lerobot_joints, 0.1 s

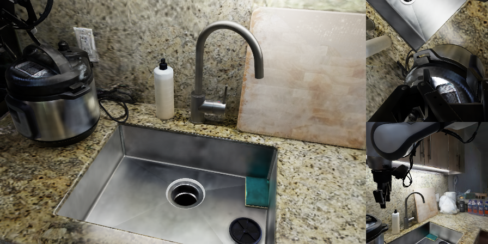R joints 14 -13 20 -123 -19 119 -6, 474 251 501, 29 -17 -94, -71 62 -33, 54. Camera -55 -287 787, 77 25 -59, 31 -95 0
{"j1.pos": 14.2, "j2.pos": -13.1, "j3.pos": 20.0, "j4.pos": -122.5, "j5.pos": -18.5, "j6.pos": 119.0, "j7.pos": -6.3, "grip.pos": 61}

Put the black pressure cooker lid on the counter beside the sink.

{"j1.pos": 15.1, "j2.pos": -0.2, "j3.pos": 25.2, "j4.pos": -111.0, "j5.pos": -36.4, "j6.pos": 120.1, "j7.pos": -3.1, "grip.pos": 61}
